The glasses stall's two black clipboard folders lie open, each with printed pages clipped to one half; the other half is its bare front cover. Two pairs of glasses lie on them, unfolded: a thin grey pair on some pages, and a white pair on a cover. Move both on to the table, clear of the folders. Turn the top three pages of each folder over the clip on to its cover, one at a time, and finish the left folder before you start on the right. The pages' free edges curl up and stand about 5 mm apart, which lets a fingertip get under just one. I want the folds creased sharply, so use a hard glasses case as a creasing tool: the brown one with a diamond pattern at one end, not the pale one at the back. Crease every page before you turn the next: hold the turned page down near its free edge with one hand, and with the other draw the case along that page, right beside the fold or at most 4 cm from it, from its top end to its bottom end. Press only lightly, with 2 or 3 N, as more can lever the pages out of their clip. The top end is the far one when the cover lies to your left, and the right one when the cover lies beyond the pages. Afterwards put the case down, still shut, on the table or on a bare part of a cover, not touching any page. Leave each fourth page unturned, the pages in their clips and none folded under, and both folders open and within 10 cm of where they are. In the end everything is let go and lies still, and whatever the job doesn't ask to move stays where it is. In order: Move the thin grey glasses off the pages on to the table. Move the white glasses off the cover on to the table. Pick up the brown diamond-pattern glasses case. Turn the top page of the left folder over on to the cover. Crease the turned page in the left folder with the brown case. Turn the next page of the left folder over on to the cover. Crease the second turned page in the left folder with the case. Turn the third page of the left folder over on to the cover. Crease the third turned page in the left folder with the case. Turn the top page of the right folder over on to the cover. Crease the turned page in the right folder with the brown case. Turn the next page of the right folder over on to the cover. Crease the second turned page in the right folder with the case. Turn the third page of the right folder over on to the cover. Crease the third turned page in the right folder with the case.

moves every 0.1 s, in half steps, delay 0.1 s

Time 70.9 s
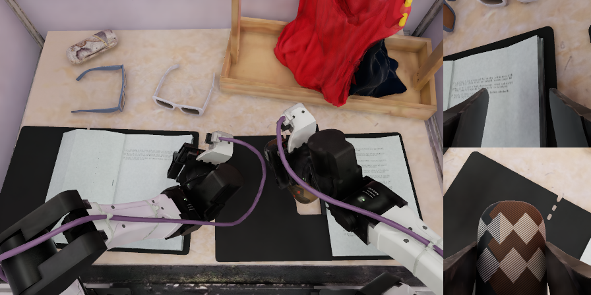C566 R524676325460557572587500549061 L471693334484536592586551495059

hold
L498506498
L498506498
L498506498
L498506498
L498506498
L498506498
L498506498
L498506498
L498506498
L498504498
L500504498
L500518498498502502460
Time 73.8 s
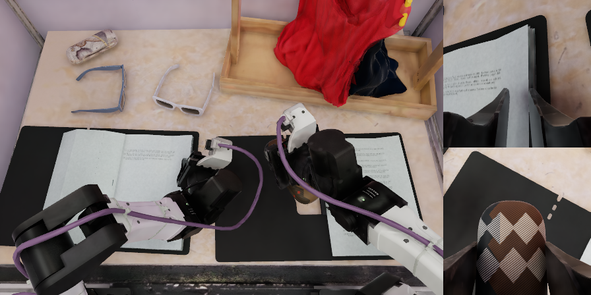C566 R524676325460557572587500549061 L471700334485536592586550495019

L498518496
L500512498
L502504498
hold
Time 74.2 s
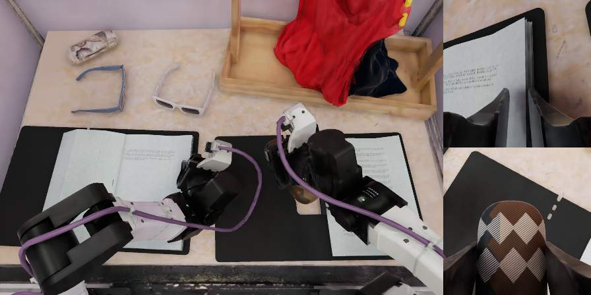C566 R524676325460557572587500549061 L471703333485537592586551494019

hold
hold
L498496502
L498496502
L498496500
L498496502
L498496502
L498496500
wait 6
L500496500
hold
hold
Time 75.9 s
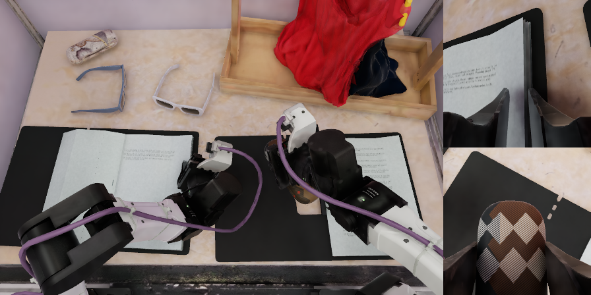C566 R524676325460557572587500549061 L471703333485537592586551493019

hold
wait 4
L494498506
L489498509502498500500
L485498511502496500500
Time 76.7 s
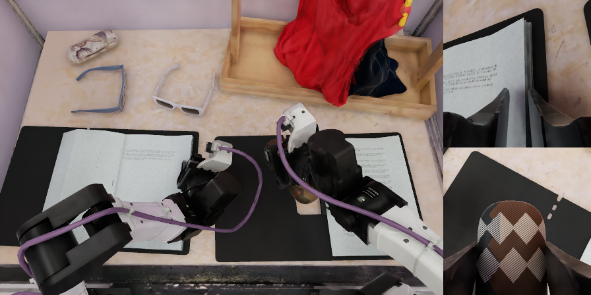C566 R524676325460557572587500549061 L471702333485537592585552493019

L483498515502494498500
L485498515502494496500
L487498513502494496500
L485492511490492503500
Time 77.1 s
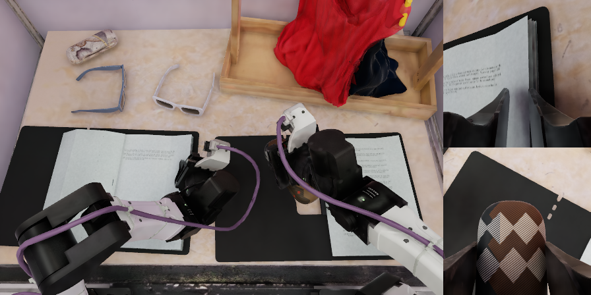C566 R524676325460557572587500549061 L469703334484537591585552494019

L479486513475488511500
L469486516465480516500
L465486516461472516500
L454502506463474518500
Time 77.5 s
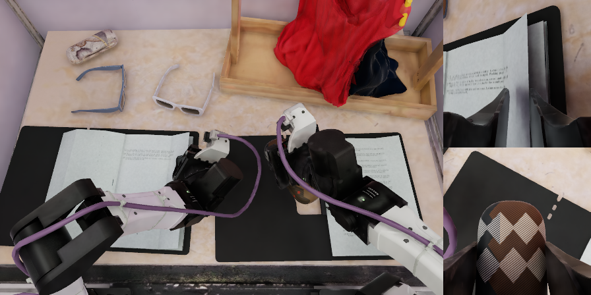C566 R524676325460557572587500549061 L467700336477544587583556493019

L446520493465478520500
L447536487469482520500
L459538488475486517500
L468526494483488509500
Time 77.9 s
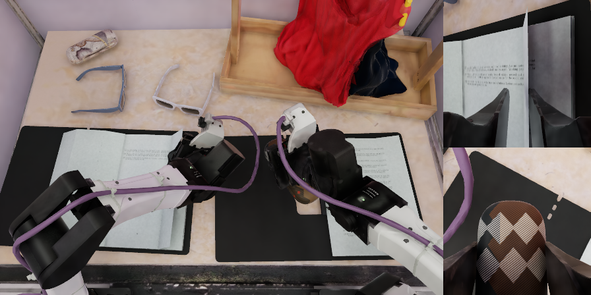C566 R524676325460557572587500549061 L461699337466553577579561493019

L476516501490490505500
L478512507492490504500
L478510509494490502500
L481508511494490502500
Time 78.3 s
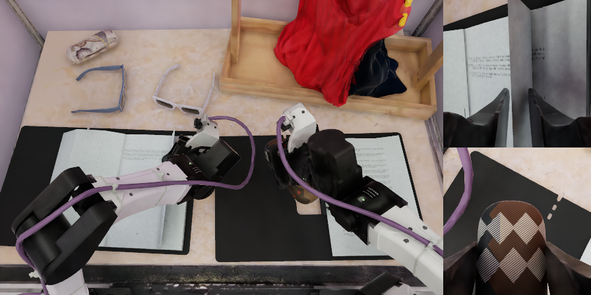C566 R524676325460557572587500549061 L458700335462556573577563492019

L487508509496492502500
L492506508498494502500
L492506508498494502500
L494508508498494502500
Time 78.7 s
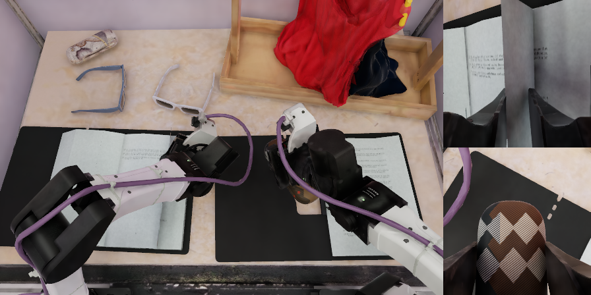C566 R524676325460557572587500549061 L457700336461557572577563491019

L494508508
L494508508
L496508504
L498506502
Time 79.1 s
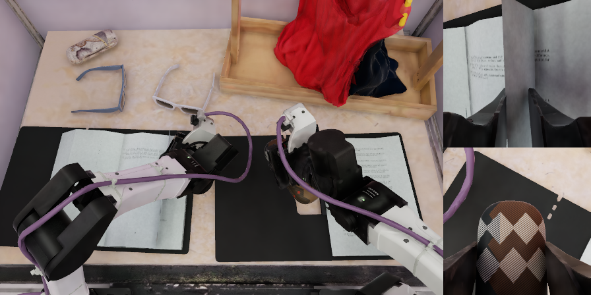C566 R524676325460557572587500549061 L456701336459558571577563492019

hold
hold
hold
L502496502
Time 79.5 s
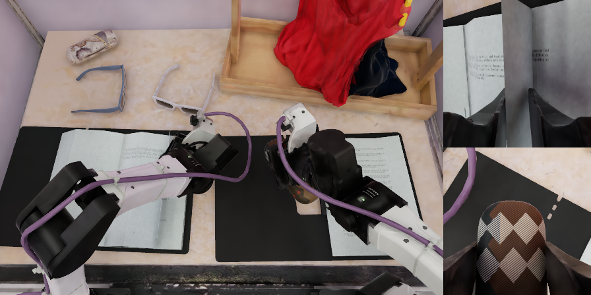C566 R524676325460557572587500549061 L456701336459558570577564493019

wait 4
L498486502502500500491
L496474502502498500491
L486452503502498500493
L478432503
L462412504
